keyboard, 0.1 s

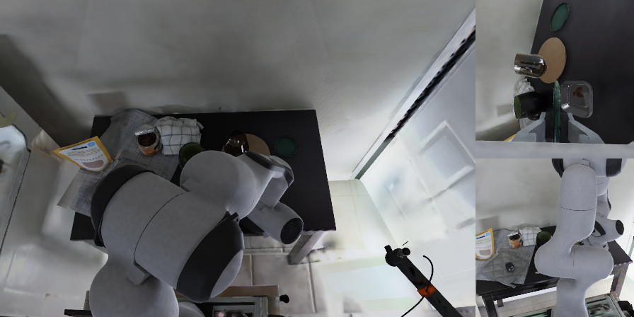R 19 972 370, -38 71 59, 38 70 -60, 6. Camera 1105, 0 89 46, 100 0 0

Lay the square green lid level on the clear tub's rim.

> a1 f6 w2 x6
